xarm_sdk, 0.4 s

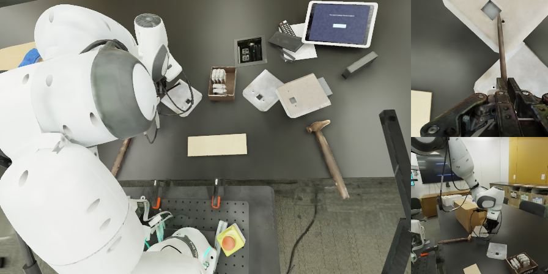R 578 143 172, -9 23 -97, 99 13 -6, 10. Camera 147 -203 954, 28 20 -94, 3 -98 -20
arm.set_servo_cartesian([577.7, 142.8, 172.1, -176.5, -14.1, 96.4])
arm.set_gripper_position(94)

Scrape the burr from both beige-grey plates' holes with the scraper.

arm.set_servo_cartesian([579.6, 138.9, 170.8, -176.5, -13.4, 95.7])
arm.set_gripper_position(0)
